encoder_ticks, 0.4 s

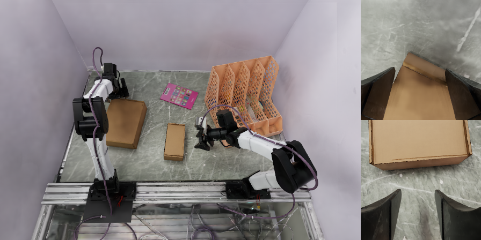R joints 27 78 34 -3 -43 -36, 226 -77 74, 13 83 -54, 99 -16 -1, 56. L joints 4 120 93 -33 -9 -13, 490 352 64, 49 18 -85, 32 -95 -1, 84. Camera -186 43 943, 52 -4 -85, -1 -100 4
2355,2941,2432,2015,1560,1640,56,2091,3418,3111,1677,1945,1904,84

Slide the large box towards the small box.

2355,2941,2432,2015,1560,1640,56,2082,3426,3096,1673,1960,1918,84
